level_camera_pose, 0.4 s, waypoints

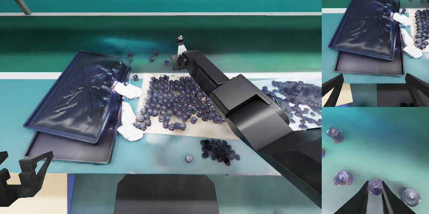R 77 506 544, -23 71 67, 95 -1 32, 20. L -298 322 59, 0 70 71, 100 0 0, 99. Base. Camera 522, -1 87 49, 100 1 0
R519627386477571567595499532020 L426581265500570571600500500099 B500500500

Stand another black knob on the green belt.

R517623384477573565594500533040 L426580265500570571600500500099
